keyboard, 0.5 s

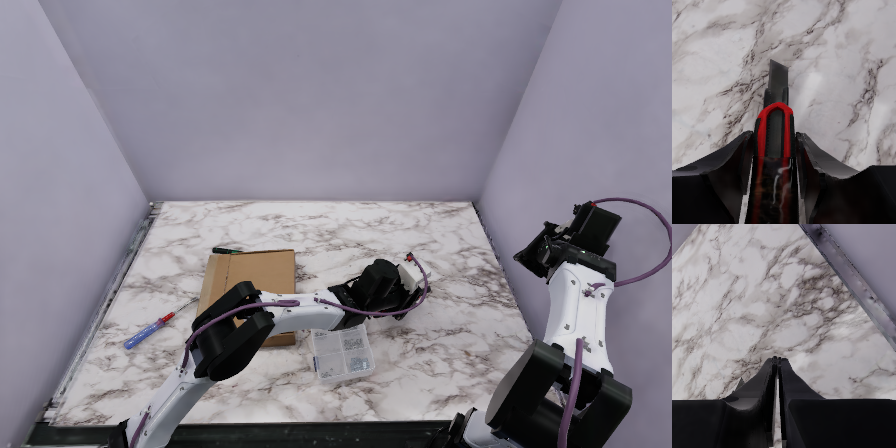R 427 580 476, 20 61 77, 78 37 -50, 0. L 199 742 470, 79 40 46, 50 0 -86, 32. Camera 816, 1 71 70, 100 -2 0

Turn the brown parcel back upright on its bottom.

R> d1 r1 L> d14 f30 s11 e2 x32
